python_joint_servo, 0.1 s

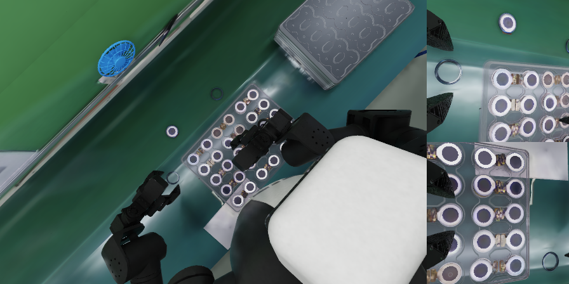R joints -11 -33 63 -136 54 55 88, 185 -3 45, -12 35 -93, 94 33 0, 50. L joints 44 35 15 -139 -22 36 -69, 222 262 38, 18 -44 -88, -93 -38 0, 63. Camera 225 85 877, 5 -3 -100, -47 -88 0
right.servo_j([-0.186, -0.569, 1.098, -2.367, 0.948, 0.957, 1.539])
right.gripper.move(0.050)
left.servo_j([0.771, 0.609, 0.264, -2.433, -0.383, 0.624, -1.203])
left.gripper.move(0.063)

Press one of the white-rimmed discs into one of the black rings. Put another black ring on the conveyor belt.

right.servo_j([-0.194, -0.574, 1.105, -2.369, 0.942, 0.961, 1.534])
right.gripper.move(0.049)
left.gripper.move(0.062)
